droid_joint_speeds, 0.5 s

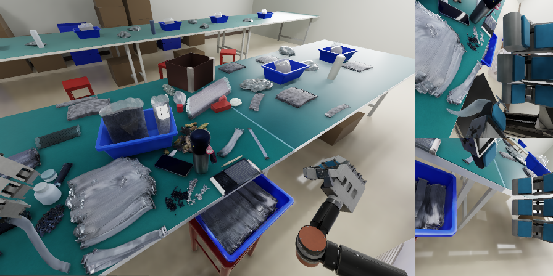R joints 118 -85 23 69 -68 -105 -44, 573 -413 99, 61 27 -75, -25 96 14, 41, tips -100 -62 138, -102 -116 138, -77 -133 134, -50 -149 131. L joints -128 -14 -63 95 -5 98 93, 308 407 280, 12 -40 -91, 12 -90 41, 0, tips -98 77 128, -84 90 117, -48 87 89, -24 102 78. Torso joints 490. Base. Head 0 41. Camera 126 1 655, 75 0 -66, 0 -100 1

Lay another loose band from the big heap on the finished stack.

[0.00, 0.00, 0.00, 0.00, 0.00, 0.00, 0.00, 0.70, 0.000, 0.000, 0.000, 0.000, 0.000, 0.000, 0.000, 0.000, 0.000, 0.000, 0.000, 0.000, 0.00, 0.01, 0.00, 0.02, -0.01, 0.00, 0.00, 1.00, 0.000, 0.000, 0.000, 0.000, 0.000, 0.000, 0.000, 0.000, 0.000, 0.000, 0.000, 0.000, 0.000, 0.000, 0.000, 0.000, 0.00, 0.00]
